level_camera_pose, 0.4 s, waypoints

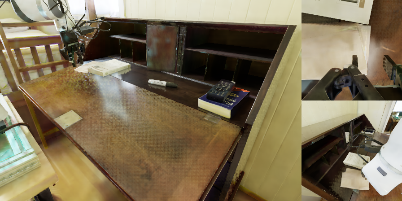R -389 246 869, 8 99 8, -45 11 -88, 42. Camera 287, 0 48 88, 100 -1 0
R403562467508599508455511412042

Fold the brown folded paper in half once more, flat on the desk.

R405571469508599509458512410042
